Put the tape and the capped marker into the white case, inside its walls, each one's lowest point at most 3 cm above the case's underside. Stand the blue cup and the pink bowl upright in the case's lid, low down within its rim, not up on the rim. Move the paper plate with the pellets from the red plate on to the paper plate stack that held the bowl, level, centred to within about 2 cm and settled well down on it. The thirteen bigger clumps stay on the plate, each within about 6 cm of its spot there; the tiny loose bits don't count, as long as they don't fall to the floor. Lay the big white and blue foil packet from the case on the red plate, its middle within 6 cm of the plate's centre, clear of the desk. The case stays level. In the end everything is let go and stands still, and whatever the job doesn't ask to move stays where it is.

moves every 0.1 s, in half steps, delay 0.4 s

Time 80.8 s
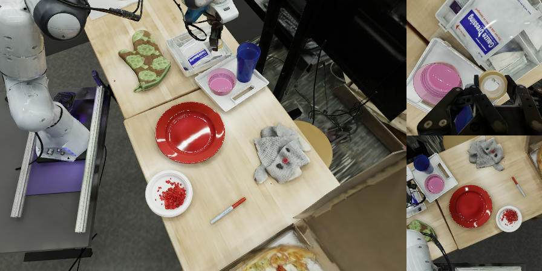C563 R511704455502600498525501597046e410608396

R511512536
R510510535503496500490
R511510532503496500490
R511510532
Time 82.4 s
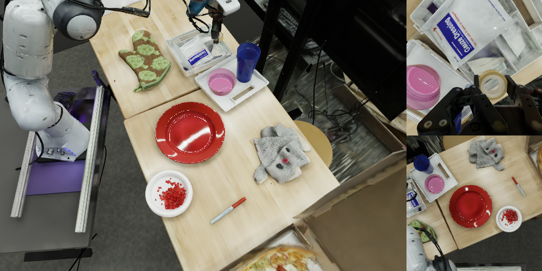C563 R513706465500600499521501598046e414613401

R499496498
hold
hold
hold
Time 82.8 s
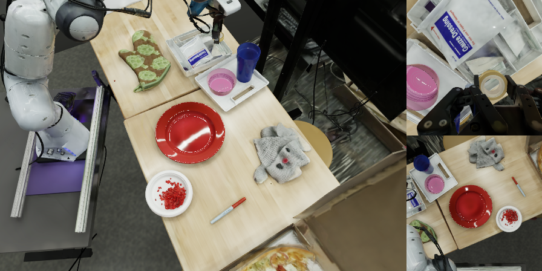C563 R513707466500600499521501598046e415614401

hold
hold
hold
hold
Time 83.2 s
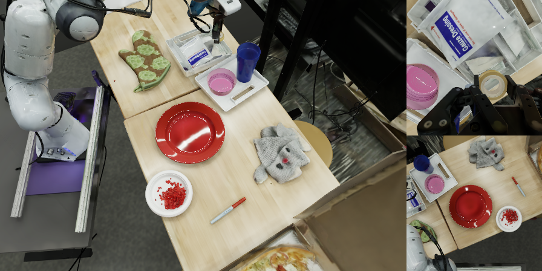C563 R513707466500600499521501598046e415614401

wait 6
R499526498
R499548498
R500552500502502499490
R505560504
R512560506
R513556508
R513552508
R515544507
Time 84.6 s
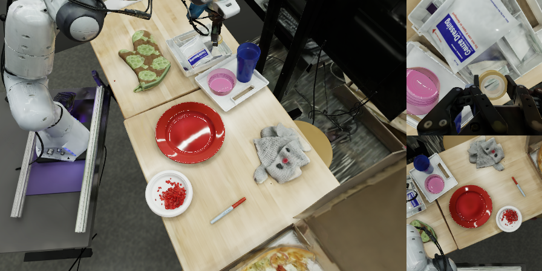C563 R511711465498600498521502598046e416615401

R515536507
R515532507
R515530507
R515530507
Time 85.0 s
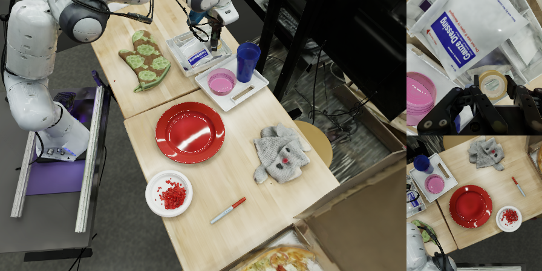C563 R511718465498600499521502598046e417616401

R516532505
R516528505
R516524505
R516518505
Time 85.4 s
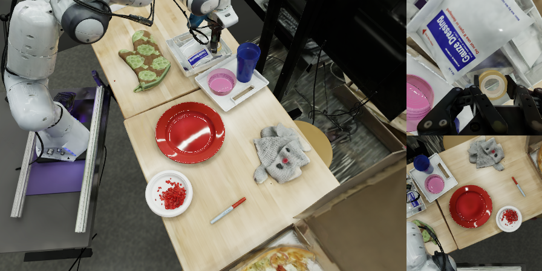C563 R511720465498600499521502598046e418617402

R516516505
R512512503
R507510502
R504504502
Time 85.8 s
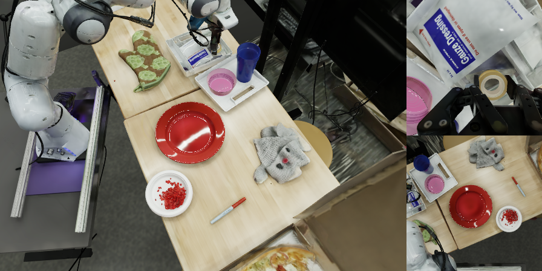C563 R511722465498600499521501598046e418617402

hold
hold
hold
hold
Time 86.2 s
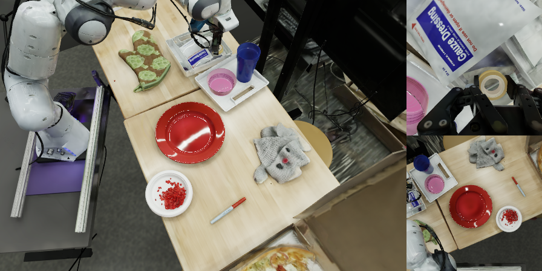C563 R513724466500600500521500598046e419618402

hold
hold
hold
hold
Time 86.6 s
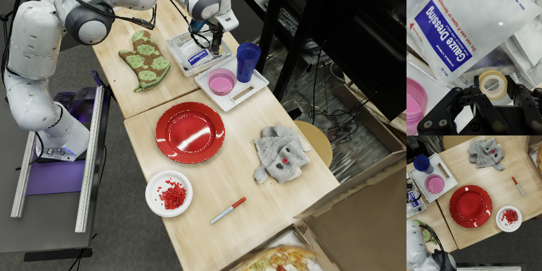C563 R513724466500600500522500598046e419618402

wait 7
R497474500498500501514
R497448500498500501510
R493422498500500503510
R486406495498502504500
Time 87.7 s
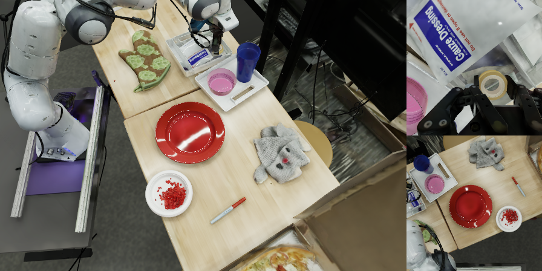C563 R513724466500600500522500598046e418618402

R481424494495516506500
R476448495493530510500
R470474497491542511500
R470490497489546513500
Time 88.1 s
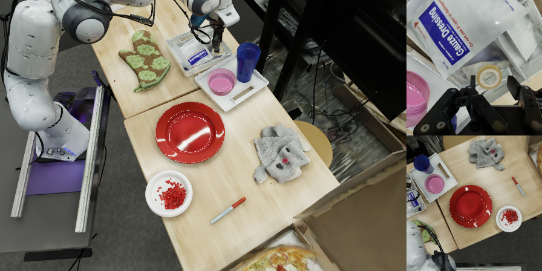C563 R514717466501600500522500598056e417617402

R469496498489550513500
R470494500489550513500
R471494501491552514500
R471494504491552514500
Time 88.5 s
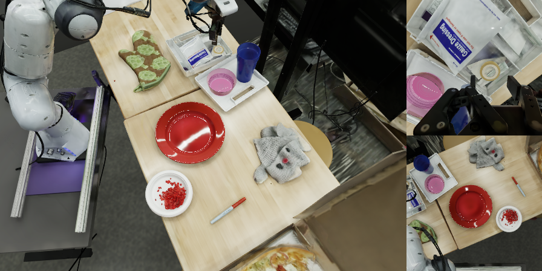C563 R511708465498600496538504592056e414614402

R472494506492552516495
R473496507492550516495
R480502510495536514500
R484504512495532511500
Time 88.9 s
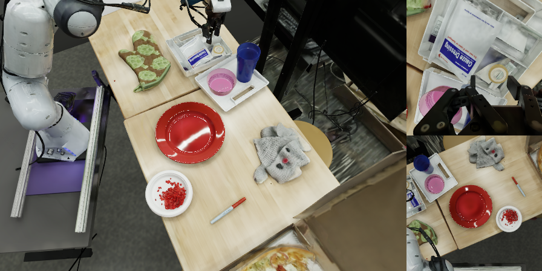C563 R507706464494599491557511581056e414614403

R484506512495532511500
R481504511497534512500
R479502513497534512500
R481502511497534512500
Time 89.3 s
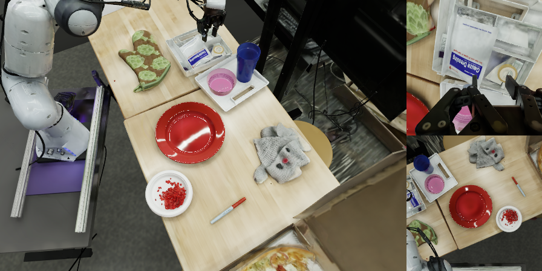C563 R504703463487598488574517564051e414615405

R485504511498526511500
R489508513501516509500
R492510513503508508500
R494510512503504508500
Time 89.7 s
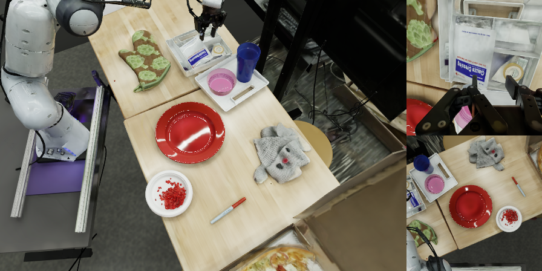C563 R501702462483598487584521550051e414616406

R494510512503502508500
R494510512503502508500
R497510510502502506500
R500508507
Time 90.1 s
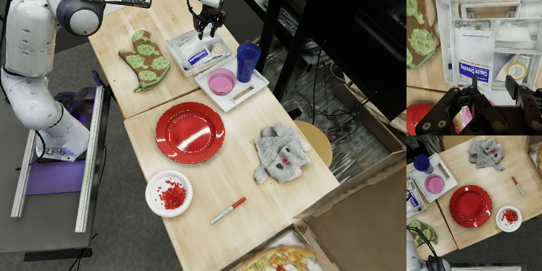C563 R501702462482597487586522545051e414616406

R501504504
hold
hold
R499496498
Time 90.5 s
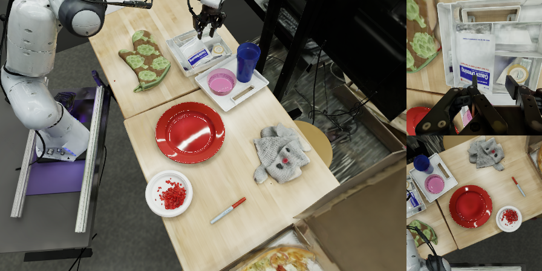C563 R500703464479597488586524544051e415617406

hold
hold
hold
hold
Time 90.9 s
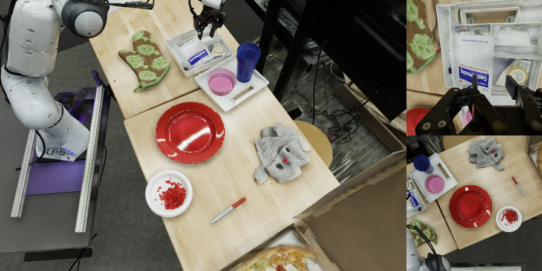C563 R500704464478597488586525544051e416618407

R492522496
R487544492500496500500
R483562490
R486572491
R486572491
R486570491504496495500
R483550490504496495500
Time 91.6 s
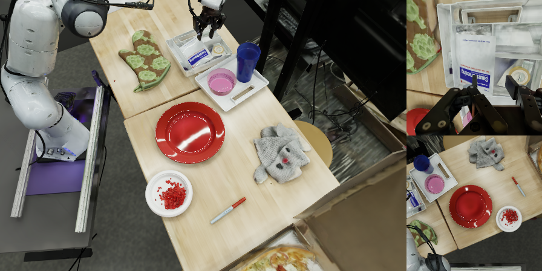C563 R499707463477596487586526544051e416618407

R479530488504496495500
R478504486504496495500
R475484486504496495500
R473468483504498495500
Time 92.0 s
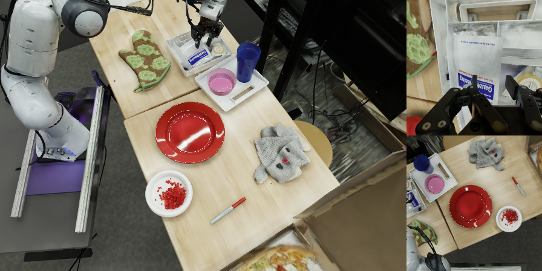C563 R496717462476596487586527544051e415618407

R470460482504498495500
R466454480504498495500
R461452477
R454454474
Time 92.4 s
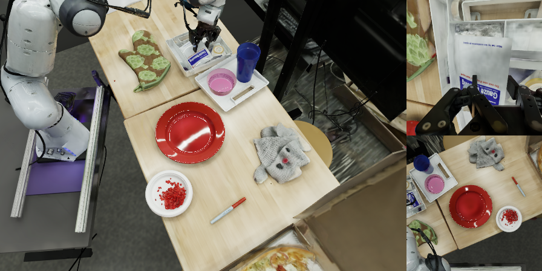C563 R494717461476596487585527544051e414616406

R447458472
R443464470502498499486
R441470466502498499486
R453480473502498499489
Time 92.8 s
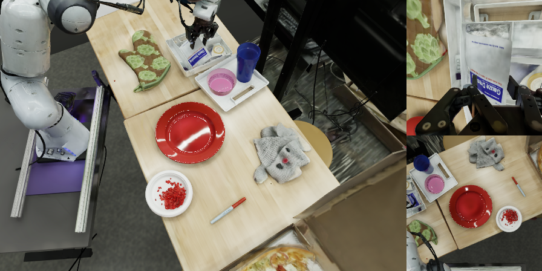C563 R491710459478597488586526545051e410611403

R464490481
R476496488500498497463
R485500493500498497463
R489502495500498497465
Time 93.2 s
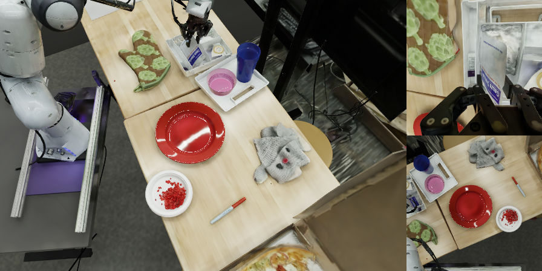C563 R485705456477597488586526545037e405606400

R490502497502498496475
R493500498502498496486
hold
hold
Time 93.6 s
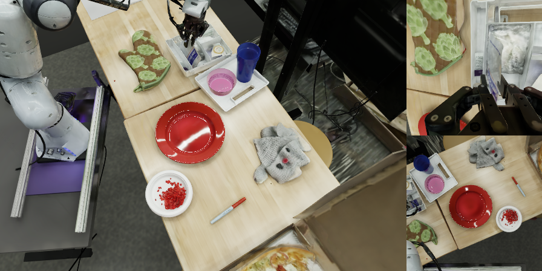C563 R483705455477596488585526545019e403605399

hold
hold
hold
hold
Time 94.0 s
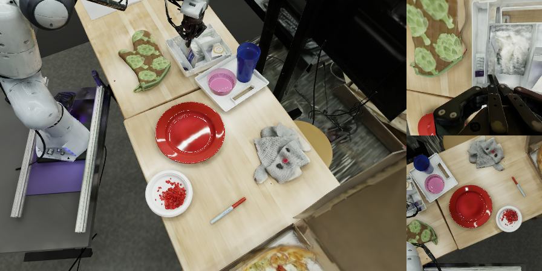C563 R482705455478597488586525545001e402604398

hold
hold
R508482501
R512462503
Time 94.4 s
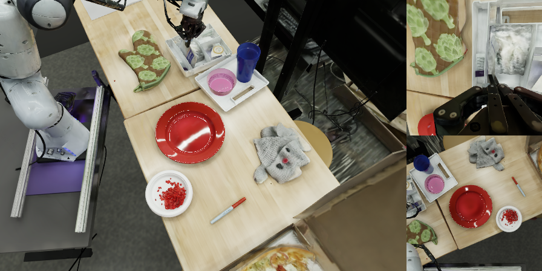C563 R482705455479597489586524546001e401603397

R518440507
R519420509
R521412509
R521410509
R516436505
R511462502
R507484500
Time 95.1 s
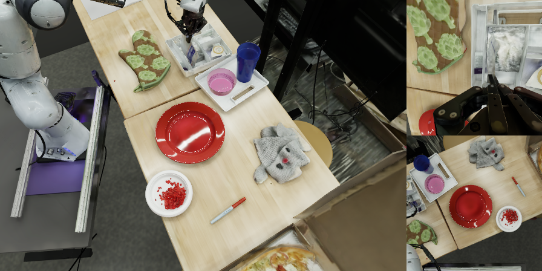C563 R484696456480597490586523546001e401603397

R506494498496500505499
R506498498496500505499
R506496498
R507498500
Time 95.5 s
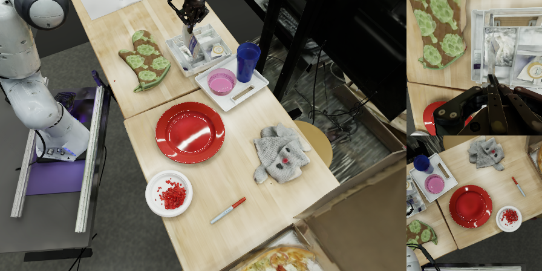C563 R485689457480598490586522546001e400603397

R510500500
R507502500
R504502499
hold
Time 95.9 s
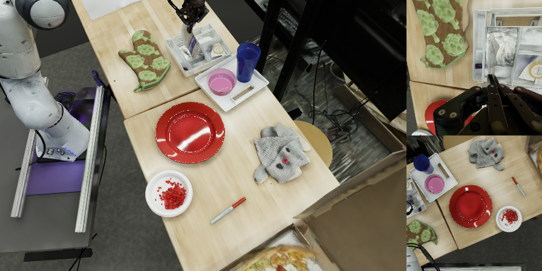C563 R485688456479597489585524546001e401603397

hold
hold
hold
hold
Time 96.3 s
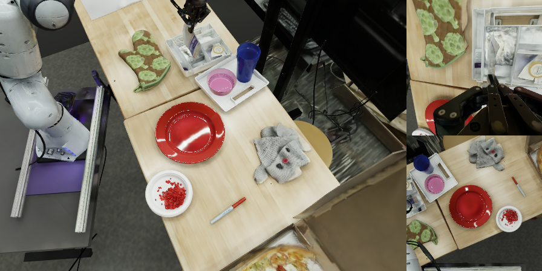C563 R486689456478597488585525546001e402604398

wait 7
R499496471497502502499
R498494442495502506499
R499496417494500509499
R500498401494500512499
R498502395494500512499
R495502425496500508499
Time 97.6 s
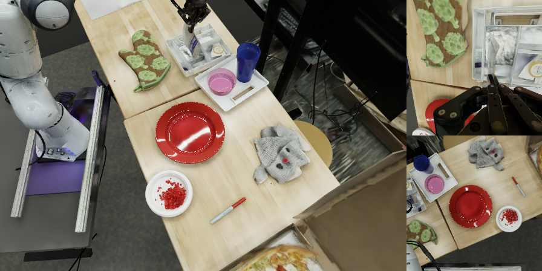C563 R486688454477596487585526546001e402604397

R494508428496500508499
R492510424494500509499
R492514411494498512499
R495512429496500508499
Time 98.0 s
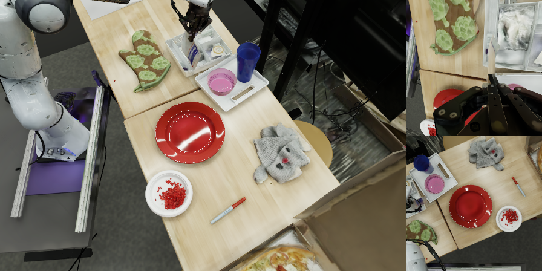C563 R487687440471595485583533544001e403603394

R496512426496500508499
R494512420494500509499
R494512410494498512499
R495510429496498508499
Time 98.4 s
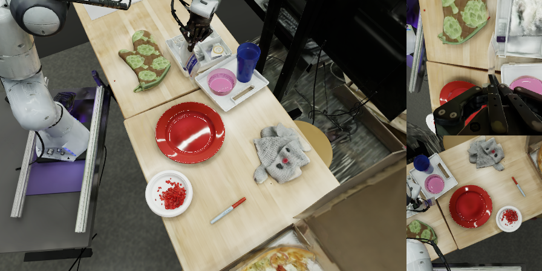C563 R486689429466592482582538543001e403602392

R496512426496500508499
R495512422494500509499
R494514410494500512499
R497512431494500509499
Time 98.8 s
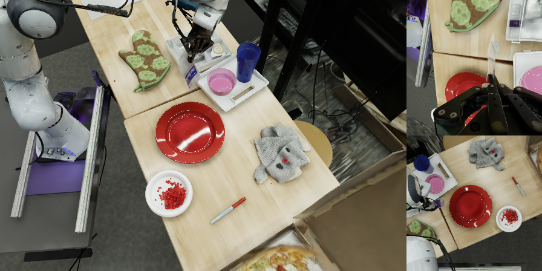C563 R486690418462590480580543542001e403602390

R497512428494500509499
R499514424494498509499
R499516414494498512499
R501516433494498509499
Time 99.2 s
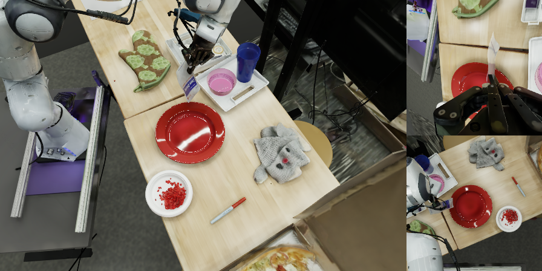C563 R486691408458588478578548541001e404602388

R503518429495500511499
R505520425494498512499
R504522413492498513499
R505520432494498509499
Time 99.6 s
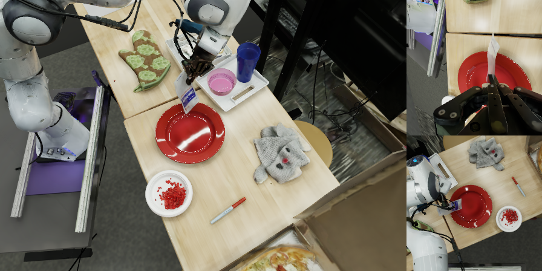C563 R485692394453585475575553540001e405602386

R507522431494500509499
R506524426494500512499
R506526419492498513499
R507548428494498512499
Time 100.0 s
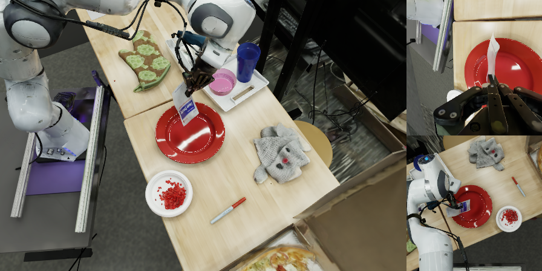C563 R484694385449582473572557539001e407603384

R510568443496498508499
R511582467496498505499
R513590483
R515570494
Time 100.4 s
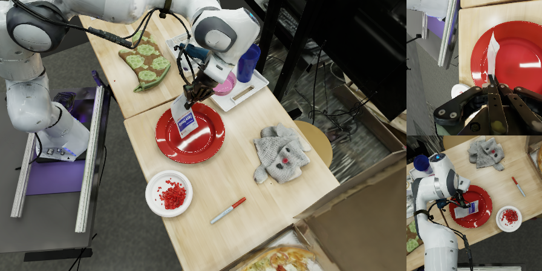C563 R484697372445578471569563537001e410605383

R515546497
R524544502499498496515
R532552506500498493515
R530548508500500493513
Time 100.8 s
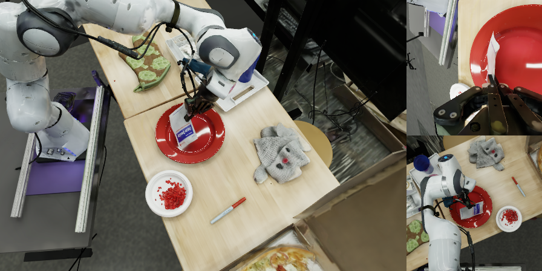C563 R483707368441575470566566536001e413607382

R533556511
R532556514
R536556516
R535552517
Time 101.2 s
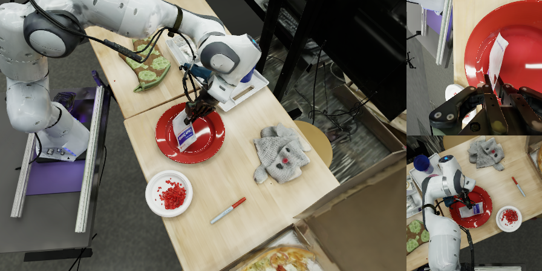C563 R485711368442575469566566536016e416609383

R535546517499502496509
R532542516499504496509
R529540516501504494506
R529538516501504494500
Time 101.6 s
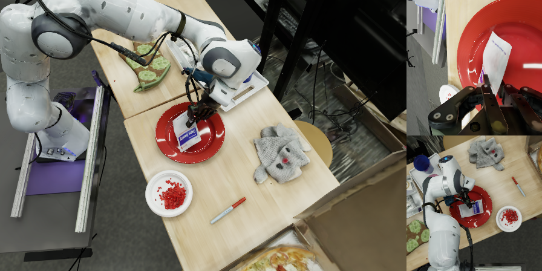C563 R486716368442575469566566537016e418611384

R526538516501504494500
R526536516501504494500
R523532515501504494500
R523526515502506493500
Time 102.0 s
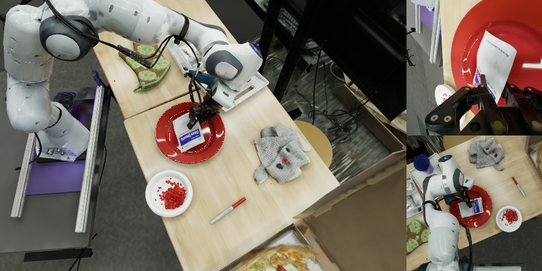C563 R487719369442575468565567537025e420614385

R521522515502506493500
R521520515502506493500
R519518513501506494500
R519518513501506494500
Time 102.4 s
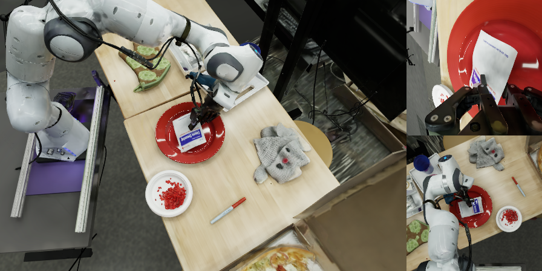C563 R488722369442574467565567537025e422615385

R517518510501504494500
R511514505
R506508501
hold
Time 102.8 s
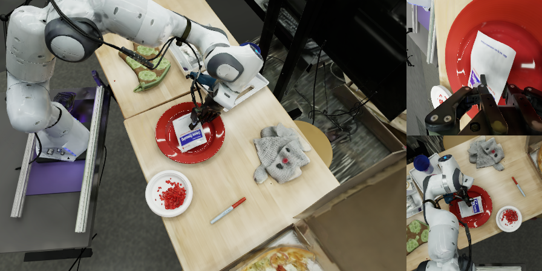C563 R489722370442576469566566537025e422615385

hold
hold
hold
hold
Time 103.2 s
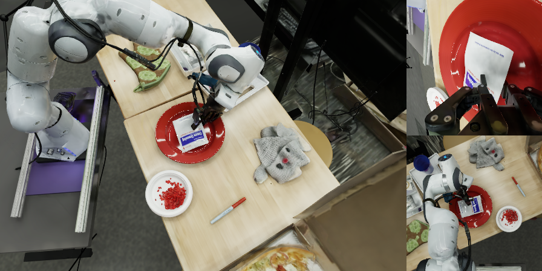C563 R491724371443576469567565536025e423617386

hold
R516496508
R532496516
R542470524
R543444525
R540422503498508501509
R537410480498516497509
R530432449497530492507
R521458430496538488500
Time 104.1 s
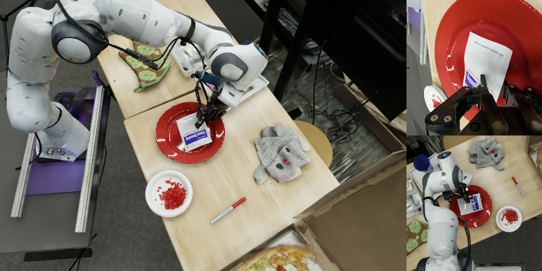C563 R495723373445578470569563536025e424618386

R511482420497546485500
R506492416494548482500
R510498416495550479500
R510498416495548476500
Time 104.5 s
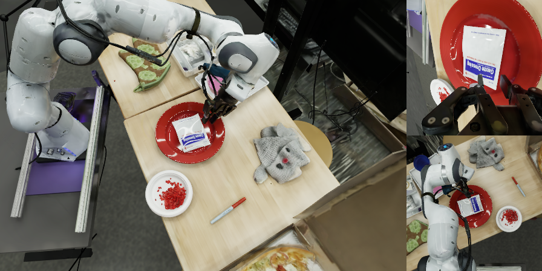C563 R503712368447581474576559528035e425619384

R503496443497534482500
R502496444497534482500
R500498443496538481500
R497498458499530486500
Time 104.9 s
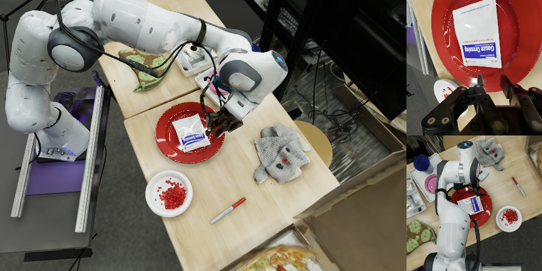C563 R506712354451585484586551506035e426618379

R497498448500534483500
R498500440499538481500
R501500430496544478500
R501500420497548475500
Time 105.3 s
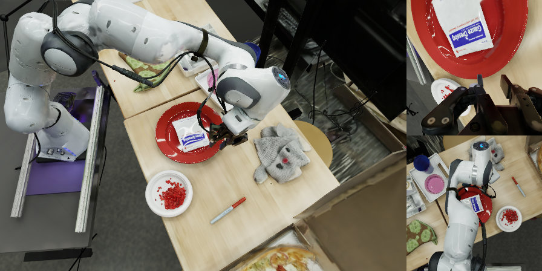C563 R509713344457589489590542490035e425618375

R502500417497550475500
R503500419498550474500
R502502422498548474500
R503502423498548474500
